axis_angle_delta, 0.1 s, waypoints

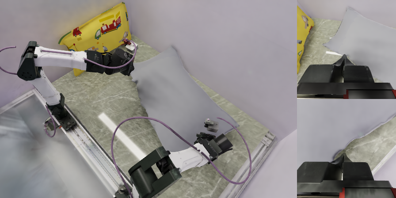R 377 -338 77, 51 35 -78, 55 -84 -2, 0. L 399 153 221, 86 15 -48, 16 -99 -1, 0. Camera -17 -402 951, 39 41 -83, 72 -69 0

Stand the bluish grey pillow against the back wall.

right position: 4.4 3.0 0.5; rotation: 0.31 -0.91 -0.29 1.8
left position: -0.8 -3.2 -2.4; rotation: 0.00 0.77 -0.64 6.6
